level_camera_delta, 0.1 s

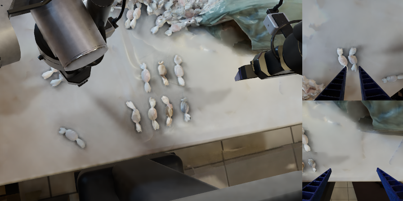R 415 616 136, 0 100 0, 98 0 18, 103. L -38 667 139, -1 100 -1, 63 0 -78, 29. Camera 718, 23 97 10, 97 -24 0

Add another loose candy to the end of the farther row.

R500500500500500500501 L500502498501499499501
